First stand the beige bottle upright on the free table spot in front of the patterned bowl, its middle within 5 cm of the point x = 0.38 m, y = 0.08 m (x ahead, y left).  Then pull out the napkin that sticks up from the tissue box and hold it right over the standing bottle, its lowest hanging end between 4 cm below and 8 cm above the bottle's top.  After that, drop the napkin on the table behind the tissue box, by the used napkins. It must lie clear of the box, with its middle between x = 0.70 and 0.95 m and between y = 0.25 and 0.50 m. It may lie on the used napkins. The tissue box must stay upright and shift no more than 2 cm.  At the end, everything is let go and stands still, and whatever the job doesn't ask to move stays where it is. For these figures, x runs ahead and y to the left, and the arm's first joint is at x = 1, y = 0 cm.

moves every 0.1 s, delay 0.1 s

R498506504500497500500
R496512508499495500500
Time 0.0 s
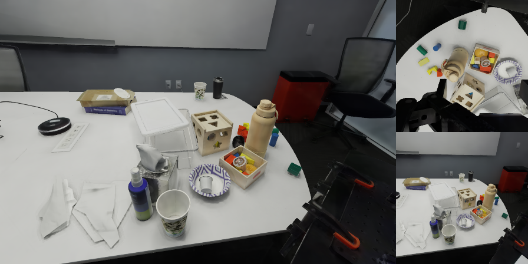C534 R588489356501598520443517420088e659443249

R493523517498490499500
R489532525498485499500
R489530525499486499500
R488533527499484499500
R488534529499483498500
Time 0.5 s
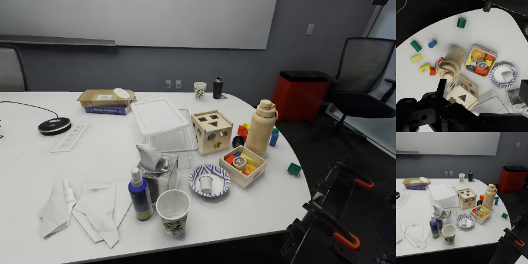C534 R586497361500599517453514413088e657439254

R488535530499482498500
R487538532498481498500
R486538533498481498500
R486538533498481498500
R487539533498481498500
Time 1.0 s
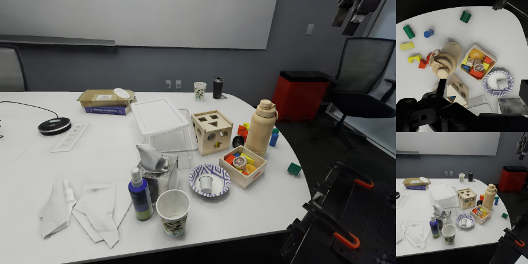C534 R582511371498599513472512405088e654432265

R487538534499481498500
R487537534499481498500
R487536536499481498500
R486536537499481498500
R486535538499481498500
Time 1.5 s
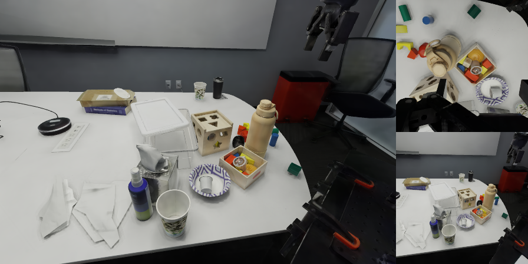C534 R578526380497600509495509401088e645426280

R486536538498481498500
R484536537498481498500
R484536537498482498500
R484537538498482498500
R484538539498482498500
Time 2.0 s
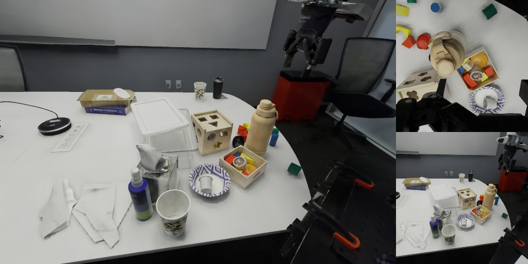C534 R574540390498600505518505402088e631422295

R485537539498482498500
R488527532500487499500
R489523530500488498500
R490519527501489499500
R490517525501490500500
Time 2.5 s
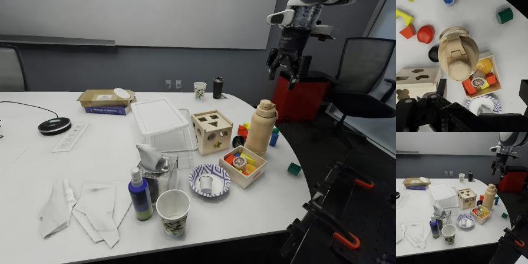C534 R570553398500600501536501407088e613424307

R492515523501491500500
R493513520501493500500
R494509517501494500500
R493507515501495501500
R493505514501496501500
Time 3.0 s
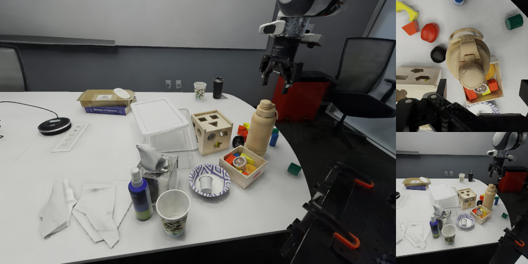C534 R569558403501600500544499410088e603426311

R493505513501496502500
R493506513501496502500
R493506513501495501500
R494504512501497501500
R495502511
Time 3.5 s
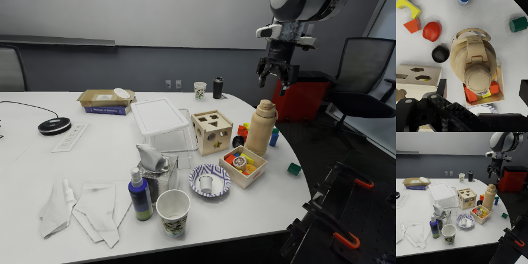C534 R568561405502600499548498412088e599428313

R496500509
R496498508
R496498507501499503500
R496497506501499503500
R497498505
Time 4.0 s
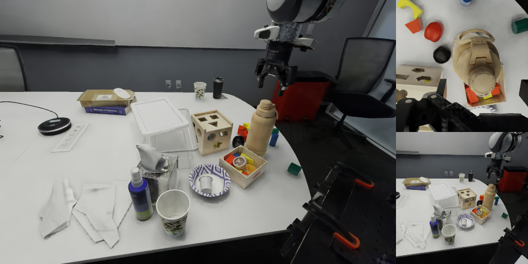C534 R567562406501600499549498413088e597429314

R498499504
R498500502
hold
hold
hold
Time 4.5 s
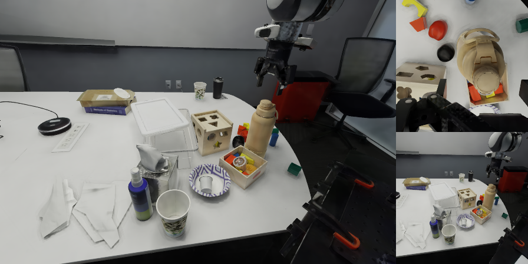C534 R566561407500600500549500413088e597429315

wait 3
R502505498500498500500
R503509496500496500500
R505521493500494500500
R506528491500493500500
R506527491500494499500
R505526492500496499500
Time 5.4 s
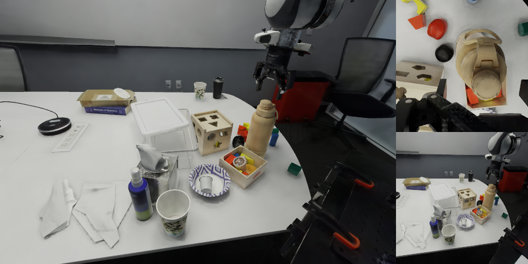C534 R567566407500600500554500416088e595430316

R503522494
R502519496
R502516496
R502513497
R502509497
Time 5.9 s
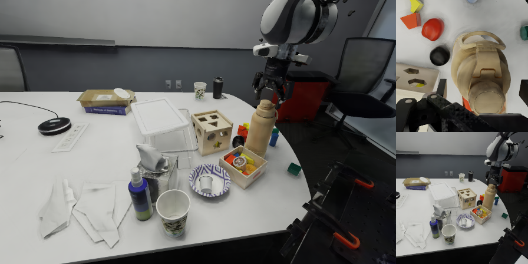C534 R568574406501600500556500417088e591433319

R501508497
R501508497
R500508497
R501508497
R501506497
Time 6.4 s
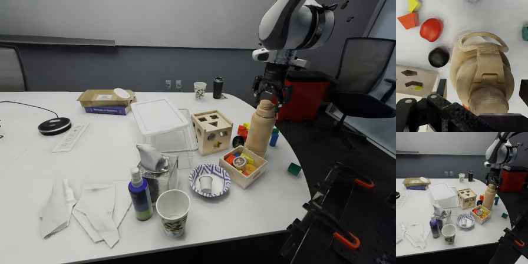C534 R568577405500600500556500417088e589434321

R501503498
R500501498
R500499498
R500499498
R500499498
R500499498
R500499498
R500499498
R500499498
R500499498
R500499498
R500499498
R500498498
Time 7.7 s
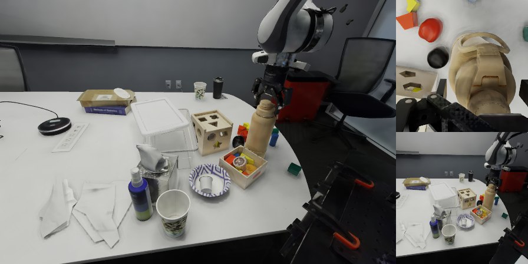C534 R568579405501600500557500418088e589435321

R500498499
R500498499
hold
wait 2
R500500500500500500460
R500500500500500500460
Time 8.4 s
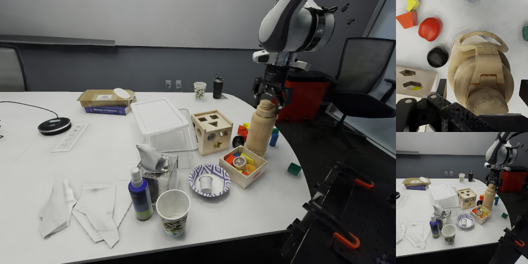C534 R568578405500600500556500417087e589434321

R500500500500500500460
R500500500500500500460
R500500500500500500460
R500500500500500500460
R500500500500500500460
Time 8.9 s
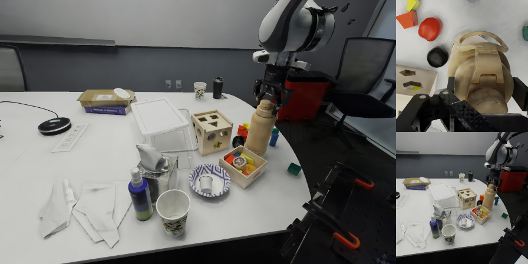C534 R568578405500600500556500417070e590434321

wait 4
R500493500
R500485500
R500467500
R500449501
R498431492
R494421482
R489434467499505501490
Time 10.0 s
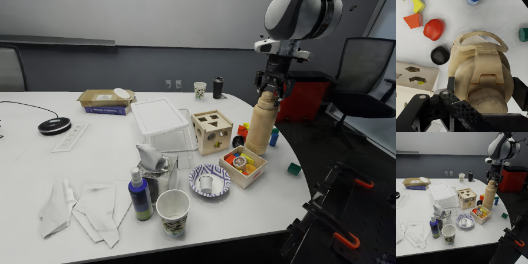C534 R568568405501600501558500419070e596430317

R486452456499508501490
R487469448499510500490
R492483460498508499490
R492490461499508499490
R490492462499508498490
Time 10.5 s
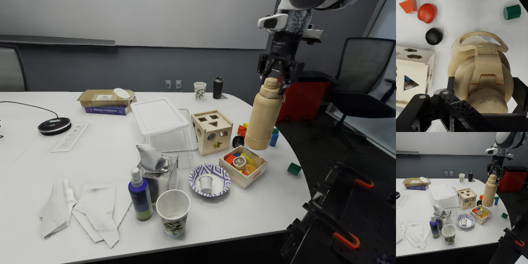C534 R562554392499600500552501415070e612423306

R487493458500509498490
R489492467500507499490
R488491466501507499490
R488491465501508499490
R486491460501509499490
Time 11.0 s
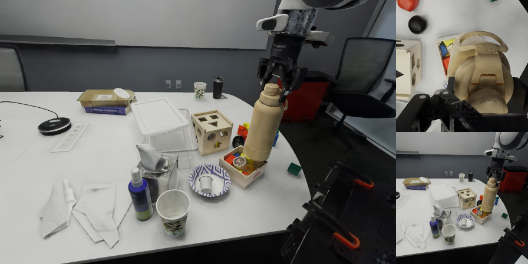C534 R558555378500600499546499411070e618422301

R488492469501507500490
R488492467501507500490
R488492466502508499490
R486493461502509499490
R488493470502507499490
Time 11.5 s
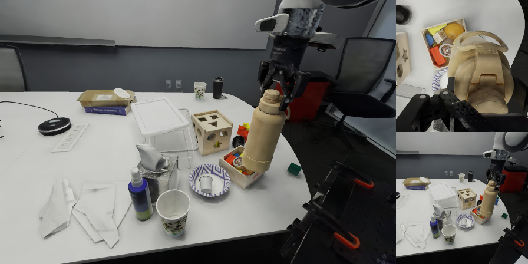C534 R553554364500600498539499408070e623422297

R487493469502508500490
R486493468502509500490
R484493463502509500490
R487494471502507500490
R486501471502507500490
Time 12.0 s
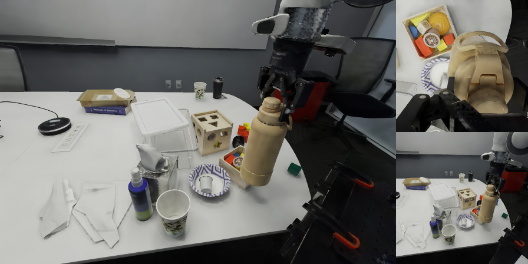C534 R548554350500600499532499405070e626421293

R486508470502508500490
R484514467501509500490
R486526474501507500490
R488533483501506500490
R491537493500504500490
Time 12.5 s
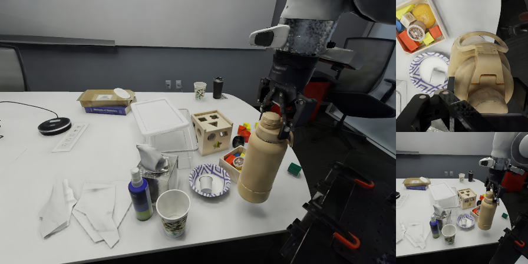C534 R545559339500600500527500404070e625421292

R492532498500504499490
R492528501500503499490
R491523503
R491519503
R492516502
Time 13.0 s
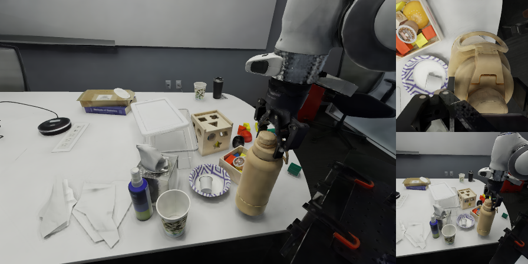C534 R545570337500600500525500403070e615422296

R492513503
R492511503
R492510503
R492510503
R492510503
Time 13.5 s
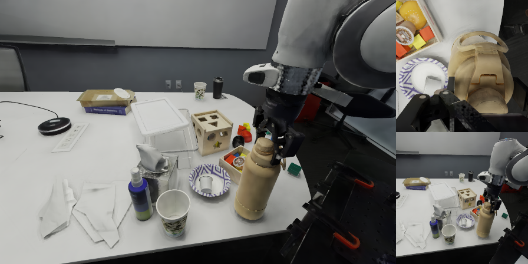C534 R545575337500600500524500403070e609422298

R492507503
R492505504
R492502504
R492501504
R492500504
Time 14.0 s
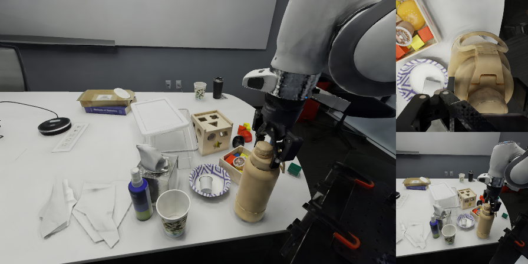C534 R545577336500600500524500403070e606423299

R492500504
R493500504
R495500504
R498501503
hold
hold
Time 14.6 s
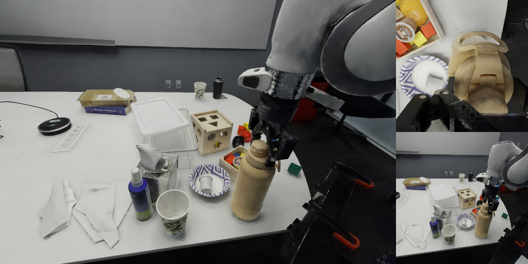C534 R543577337500600501524501403070e605423299

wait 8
R501500499
R501502499
R501504499
R501506499
R501506499500500500518
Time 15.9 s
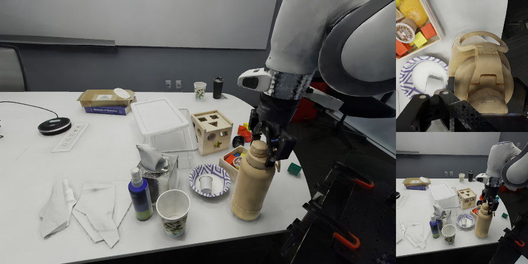C534 R543578338500600500524500403070e604423299

R501506499500500500518
R500505500500500500518
R500505500500500500513
R501505500
R501505500
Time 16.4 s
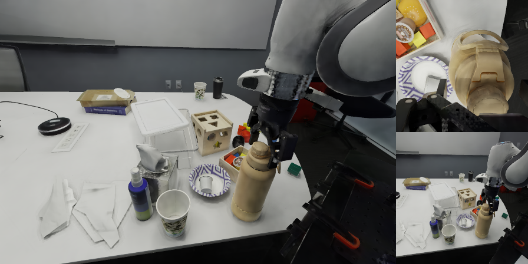C534 R543578337500600500524500403088e604423299

R501505500
R501505500
R501505500
R500504500
R500502500
hold
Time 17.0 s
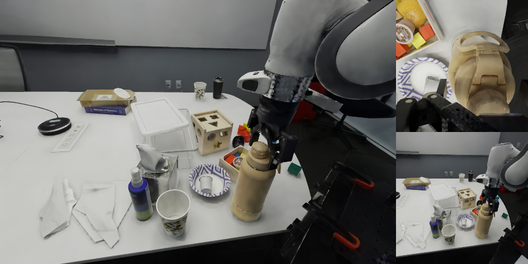C534 R543579337500600500524500403088e603424300

R499492500
R499484500
R499466500
R500450499
R491438500500502499500
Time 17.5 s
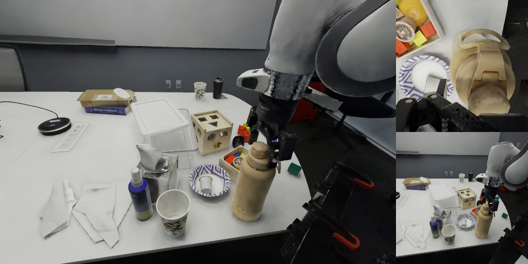C534 R542577338500600500524500403088e605423299

R482433502501504499500
R473449504503511498500
R467468506504518496500
R464488507505520494494
R461501509504520493494
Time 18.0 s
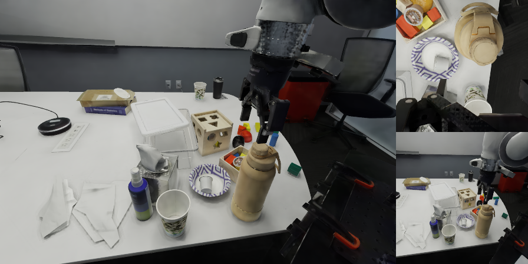C534 R531559337497600500515501401087e615422295

R458508511504519492495
R470509511503514493500
R468509511503514493500
R465507511504515493500
R459505510504517493500
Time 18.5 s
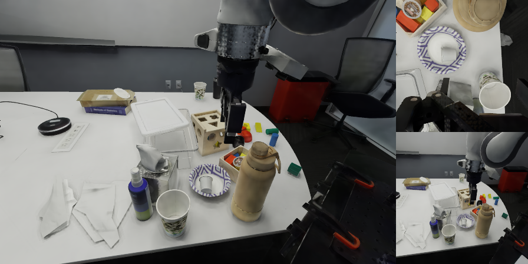C534 R517561338501600503496503400082e602424297

R469503509504513494500
R467505510504514494494
R466505511504515493494
R460505512504517493495
R470503511504513494500
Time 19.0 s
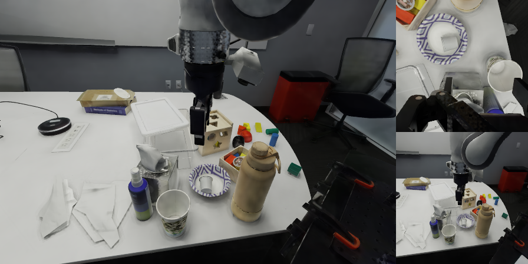C534 R503563339504600504479505402075e589428300

R467505511504514494500
R465505511504515493500
R459505512505517493500
R469503511504514494500
R467504511504514494494
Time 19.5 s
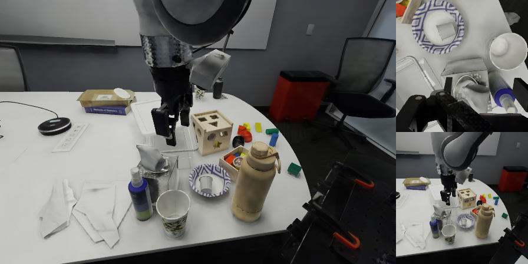C534 R489565341508600505464508407076e577434302

R465504512504516494494
R461503513504517494500
R468502511504514495500
R471503510503513495500
R475503510503513495500
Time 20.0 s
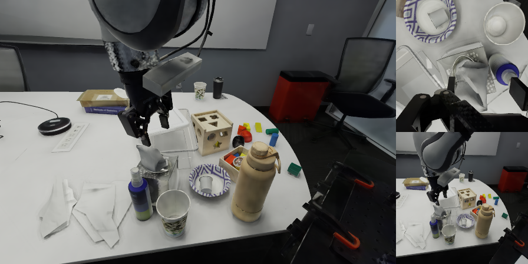C534 R475567342512599507451512413069e566443303

R477501510503513495500
R480500510503512495500
R483499509502510495500
R489498509502508496500
R492498509502508496500
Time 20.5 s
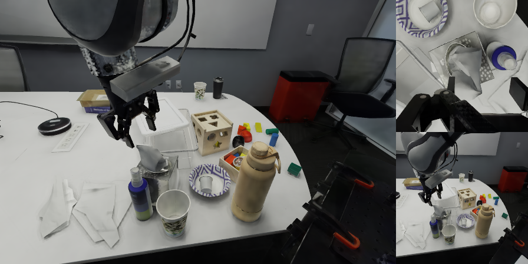C534 R467569343514599506443514419069e559450304

R494497509502508496500
R495496508502508496500
R494496508503507496500
R495496508503507496500
R498496508502506496500
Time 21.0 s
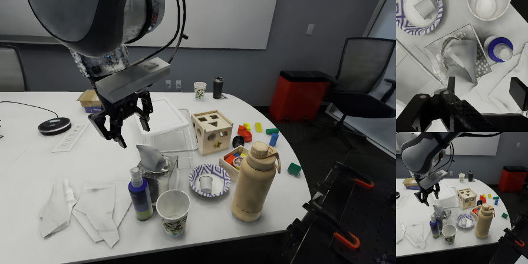C534 R463570343515599506440514421069e556454304

R501496509502506496500
R503495509502505497500
R505495509502505497500
R506494508502504497500
R506494508502504497500
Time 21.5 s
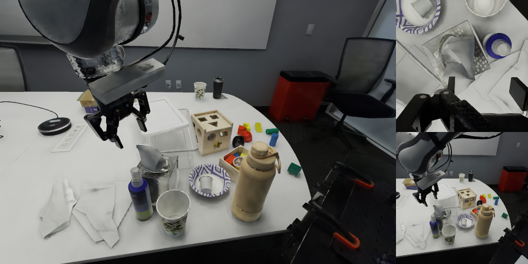C534 R461570344516598506438515423069e555456304

R505495507502503497500
R503497504502502498500
R502499502
hold
hold
